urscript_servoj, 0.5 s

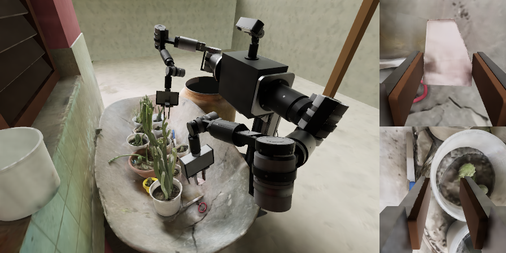R joints 11 62 -19 -123 -106 -51 -157, 420 -208 157, 21 39 -90, 96 -23 13, 21. L joints -19 65 26 -115 -107 70 -3, 393 299 108, -13 3 -99, -97 -21 12, 34. Camera 630 815 791, -28 -78 -56, -94 34 0
servoj([0.1885, 1.0746, -0.3358, -2.1428, -1.8587, -0.8974, -2.7451]) # right
rq_move(182) # right
servoj([-0.3328, 1.1284, 0.4614, -2.0040, -1.8636, 1.2139, -0.0515]) # left
rq_move(138) # left

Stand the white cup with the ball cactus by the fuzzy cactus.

servoj([0.1650, 1.0922, -0.3602, -2.1393, -1.9126, -0.8872, -2.7090]) # right
rq_move(186) # right
rq_move(150) # left
